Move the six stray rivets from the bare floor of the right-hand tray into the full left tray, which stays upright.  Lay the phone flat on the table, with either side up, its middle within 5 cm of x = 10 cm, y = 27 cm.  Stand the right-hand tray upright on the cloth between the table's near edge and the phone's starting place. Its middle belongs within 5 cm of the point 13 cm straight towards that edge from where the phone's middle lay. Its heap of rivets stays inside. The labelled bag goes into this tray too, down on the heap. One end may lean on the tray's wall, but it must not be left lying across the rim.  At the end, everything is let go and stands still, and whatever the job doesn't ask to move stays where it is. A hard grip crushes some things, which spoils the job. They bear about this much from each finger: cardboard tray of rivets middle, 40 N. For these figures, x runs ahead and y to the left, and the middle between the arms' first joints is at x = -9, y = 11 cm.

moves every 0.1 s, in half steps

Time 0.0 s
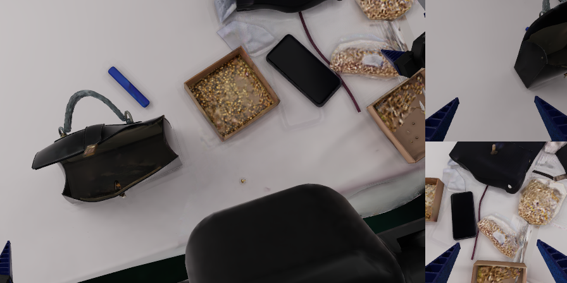C580 R582722337463581545576499564103e632665247 L397726247508559580600499491104e433672142

R500510500e498508499
R497538497498502499500e494528498
R487574493496504499500e486554498
R468600488494502500500e477574502
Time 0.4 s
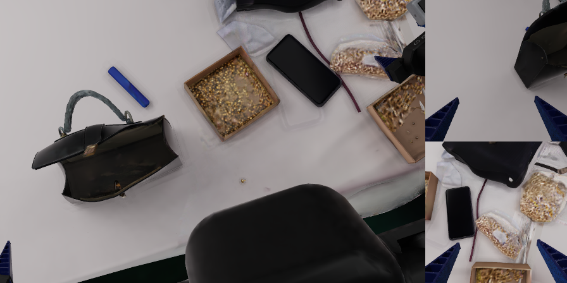C580 R581732336465582545577499563103e629672247 L397726247508559580600499491104e433672142

R441614482494496500500e466586505
R414614480496492501500e456588511
R393602476498488501500e451584514
R386580479499486502500e450570518
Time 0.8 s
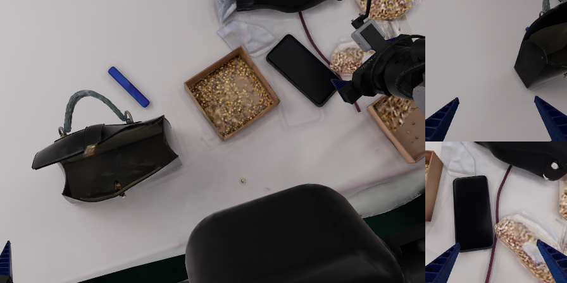C580 R564755332462583541573500568103e621689249 L397726247508559580600499491104e433672142

R397554482501486502500e456554518
R433530487501490502500e472532511
R472510495e488512505
R496502501
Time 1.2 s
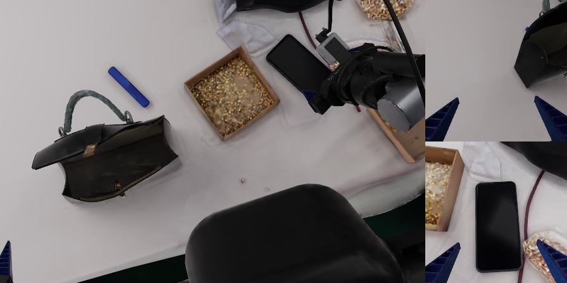C580 R552760330459582539569500572103e616695250 L397726247508559580600499491104e433672142

hold
hold
hold
R495510503500500500485
R492522506500500500485
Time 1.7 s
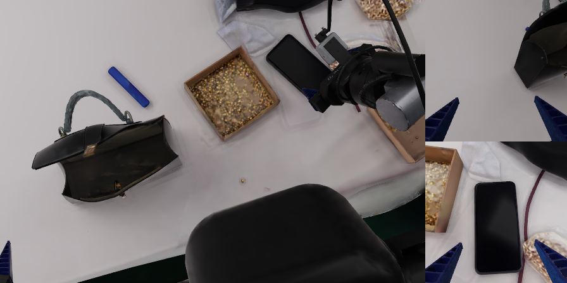C580 R552762331459582539569500572094e615696251 L397726247508559580600499491104e433672142

R490526508500500500491
R490526508
R488526507
R490528508
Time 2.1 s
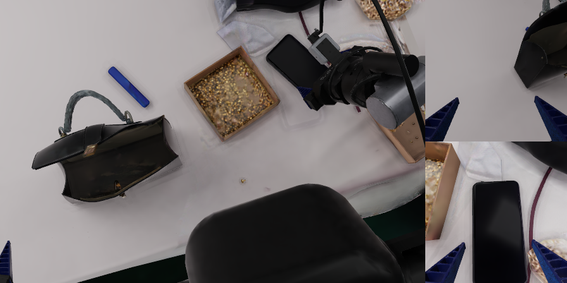C580 R550767332459582540569500572090e612699252 L397726247508559580600499491104e433672142

R493520504
R493518504
R492522508
R492522506
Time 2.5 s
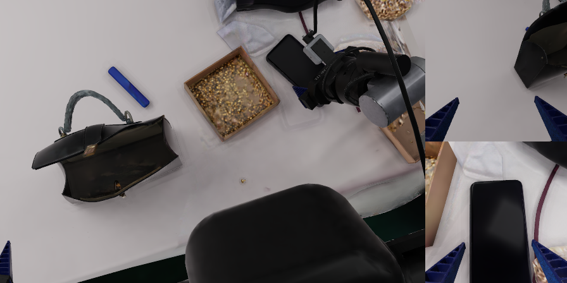C580 R548771333459582540569500572090e610701253 L397726247508559580600499491104e433672142

R497512503
hold
R499500502500500500460
R498500499500500500460
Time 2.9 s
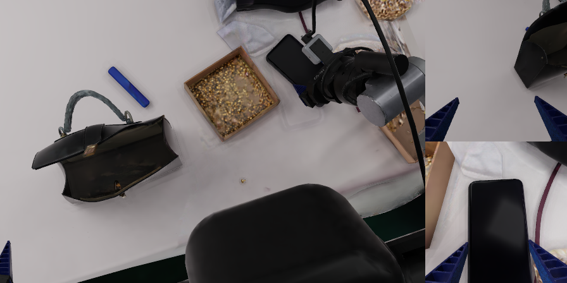C580 R548772334459582540570500572080e609701253 L397726247508559580600499491104e433672142

R498500499500500500460
R498500499500500500460
R498500499500500500460
R500488500
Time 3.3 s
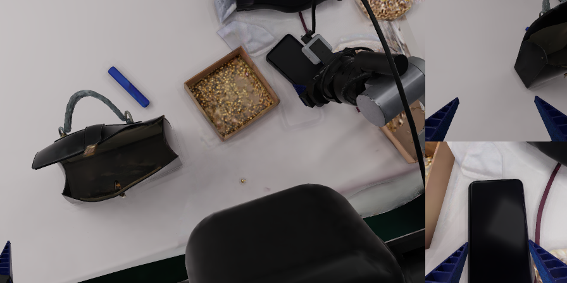C580 R548772334460583539570500572080e609701253 L397726247508559580600499491104e433672142

R500476500
R499468502
R499468502
R499468502
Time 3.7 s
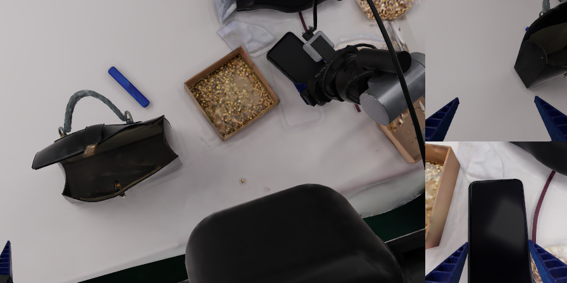C580 R548767333460583539570500572080e611700254 L397726247508559580600499491104e433672142

R501468502
R499470502
R499470502
R499470502
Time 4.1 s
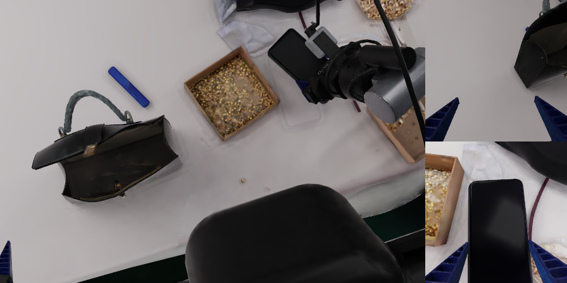C580 R548761333460583539570500572080e612698255 L397726247508559580600499491104e433672142

R501468504
R499466504
R499464504
R499466504
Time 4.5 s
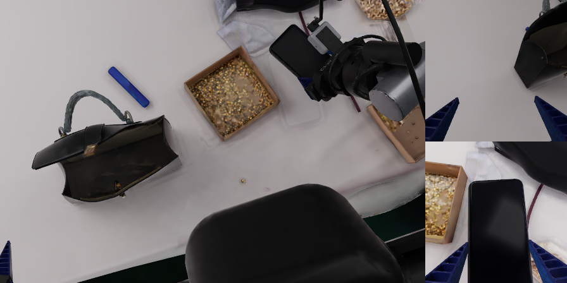C580 R548755333460583539570500572080e613696256 L397726247508559580600499491104e433672142

R498470506
R499482504
R499492504
R499496502
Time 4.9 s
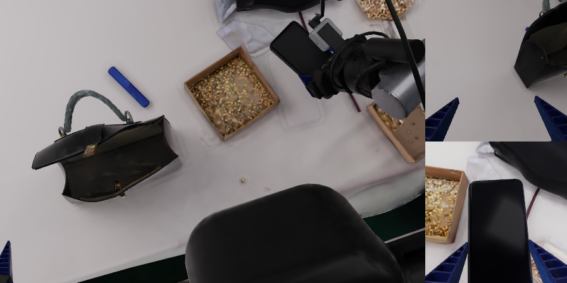C580 R548753334460583539570500572080e614695256 L397726247508559580600499491104e433672142

R499496502
R499496502
R499496502
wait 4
R488502484499492498490e499498502
R453510442499468496490e499498502
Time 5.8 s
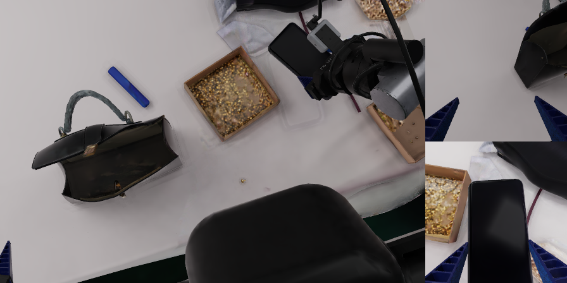C580 R547753333459583538568500573080e614695257 L397726247508559580600499491104e433672142

R412518386500440494490e500500500
R390522333498422493490e501500498
R393516292497410497490e502498499
R409502278496408501490e502498499
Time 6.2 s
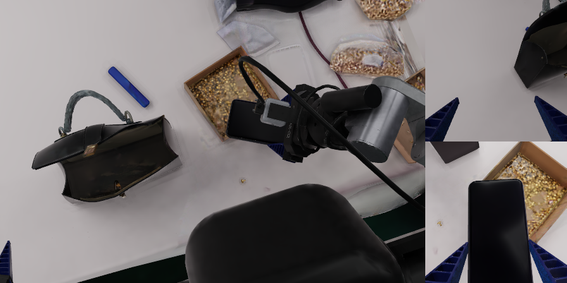C580 R525756295448585508512498599080e614694257 L397726247508559580600499491104e433672142

R433492288495418505490e502498499
R458484328496436507490e503498497
R481486392497462505490e503498497
R493494457499484504490e501500498
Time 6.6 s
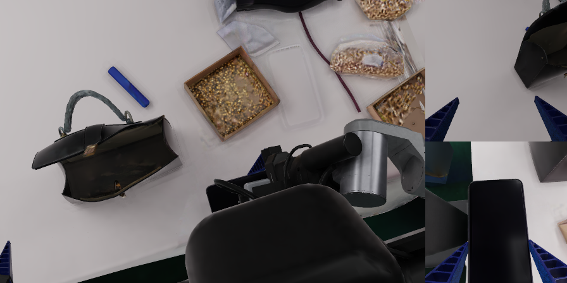C580 R517753266446583485473500596080e615694256 L397726247508559580600499491104e433672142

R499500489
hold
hold
hold
R492504498498502499490e493506502
